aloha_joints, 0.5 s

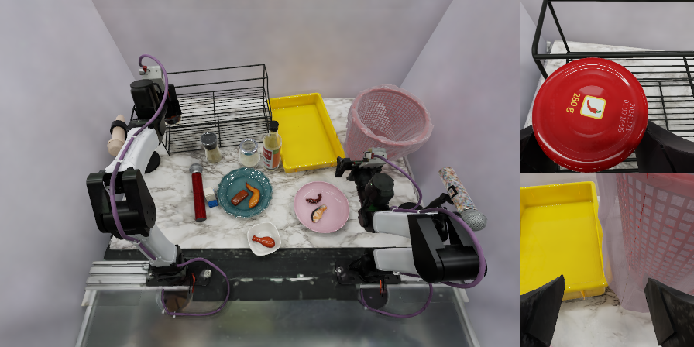R joints 3 78 11 65 2 0, 358 -285 128, 100 3 -3, 3 -100 -1, 88. L joints 6 99 79 2 -1 -1, 529 366 227, 93 12 -34, 13 -99 0, 64. Camera -113 44 852, 49 -1 -87, -1 -100 0
[0.109, 1.733, 1.370, 0.027, -0.016, -0.012, 0.73, 0.061, 1.353, 0.190, 1.140, 0.037, 0.001, 1.00]

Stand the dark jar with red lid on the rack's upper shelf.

[0.111, 1.738, 1.363, 0.038, 0.001, -0.002, 0.27, 0.061, 1.353, 0.190, 1.140, 0.037, 0.001, 1.00]
